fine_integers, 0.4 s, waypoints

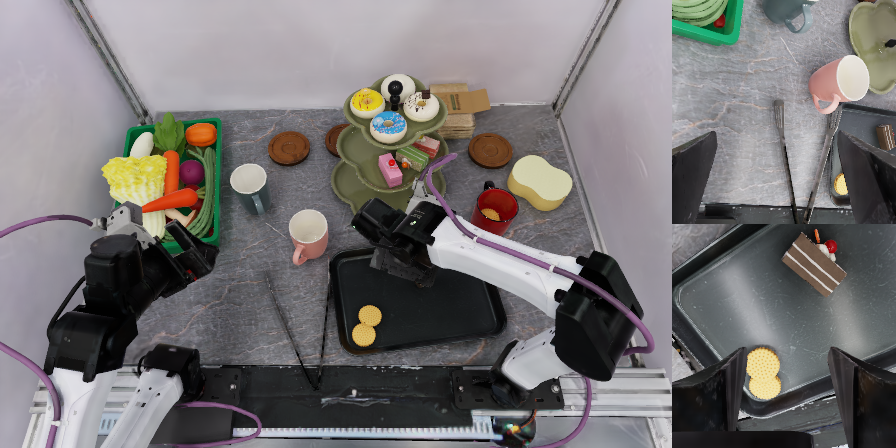R 206 -116 123, 43 -13 -89, -33 -94 -2, 64. L 176 267 230, 83 -8 -55, 22 -87 45, 92. Camera -167 -26 940, 50 5 -86, 2 -100 -5
20580,-11585,12320,29568,-5045,7053,6361,17555,26706,23045,24545,5953,12843,9198

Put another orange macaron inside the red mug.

15685,-5115,10779,29484,-3558,7752,6380,17556,26710,23045,24546,5956,12844,9196
